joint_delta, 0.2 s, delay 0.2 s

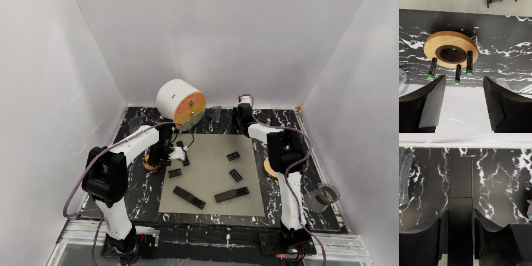R joints 13 134 95 11 12 8, 619 -200 66, 89 -2 -46, -3 -100 -2, 34. L joints -20 109 84 -65 -9 70, 341 242 91, 5 15 -99, -100 1 -5, 54. Camera -81 8 817, 62 2 -78, -1 -100 -3

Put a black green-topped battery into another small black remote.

R491590613455588547484 L502524482507498497500
